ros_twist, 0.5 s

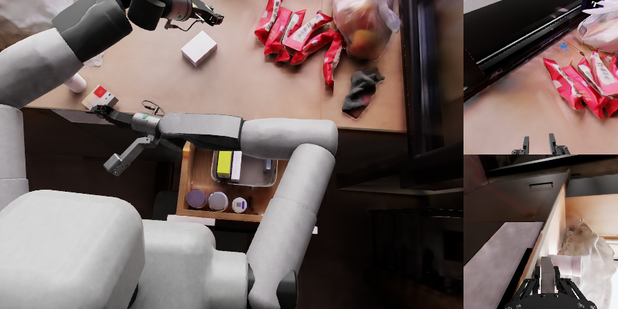R 360 223 32, 27 91 -30, 18 26 95, 20. L 639 -76 99, 51 -43 -75, -65 -76 -1, 32. Camera 108 -161 759, 22 2 -98, 7 -100 0

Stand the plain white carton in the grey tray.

right_twist: {linear: {x: 0.000, y: 0.001, z: 0.033}, angular: {x: 0.00, y: 0.00, z: 0.00}}
right_gripper: {position: 0.016}
left_twist: {linear: {x: 0.000, y: 0.000, z: 0.000}, angular: {x: 0.00, y: 0.00, z: 0.00}}
left_gripper: {position: 0.030}
